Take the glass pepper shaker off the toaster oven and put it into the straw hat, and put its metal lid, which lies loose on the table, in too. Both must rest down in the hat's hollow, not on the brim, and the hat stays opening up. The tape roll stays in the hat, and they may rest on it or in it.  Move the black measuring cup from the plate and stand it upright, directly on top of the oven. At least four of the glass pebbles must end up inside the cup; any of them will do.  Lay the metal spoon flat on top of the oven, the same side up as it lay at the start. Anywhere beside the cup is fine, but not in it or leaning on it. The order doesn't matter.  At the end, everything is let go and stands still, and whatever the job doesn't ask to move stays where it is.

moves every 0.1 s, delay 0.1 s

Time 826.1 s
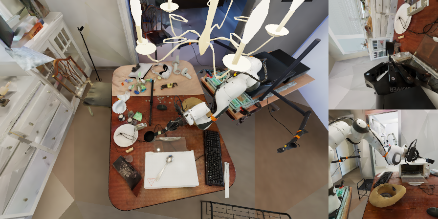C557 R500724347414533462534594505003e633657414

R538499499503508497498
R530504502504506498498
R532506499505506498498
R531509498505506499498
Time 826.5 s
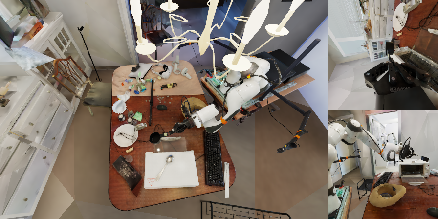C557 R511719341413535466537593502003e648657410

R533508496505507500498
R526509498505505501498
R527510495504503504498
R525512495503503506498
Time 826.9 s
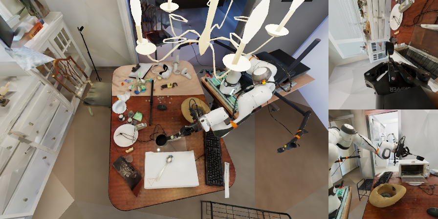C557 R522717335412537469539592501003e665665407

R525513495503503507498
R517512501503503507498e532546498
R519513498503502509498e530549501
R519515498503501509498
